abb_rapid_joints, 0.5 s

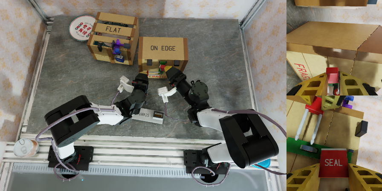R joints 20 92 21 66 -18 -105, 359 -118 154, 79 61 -8, -8 23 97, 37. L joints -52 114 46 54 -41 -101, 356 -17 104, 95 -22 -20, 21 1 98, 15. Camera 10 -29 844, 32 2 -95, 3 -100 -1
T_ROB_R: MoveAbsJ [19.6,92.1,21.4,65.8,-17.6,-105.4], vmax, fine, tool0;
T_ROB_R: g_MoveTo 37.4;
T_ROB_L: MoveAbsJ [-52.1,114.2,45.5,54.0,-41.3,-101.4], vmax, fine, tool0;
T_ROB_L: g_MoveTo 14.9;

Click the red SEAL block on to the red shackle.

T_ROB_R: g_MoveTo 0.0;
T_ROB_L: MoveAbsJ [-52.0,114.9,45.6,54.5,-41.4,-101.4], vmax, fine, tool0;
T_ROB_L: g_MoveTo 0.0;
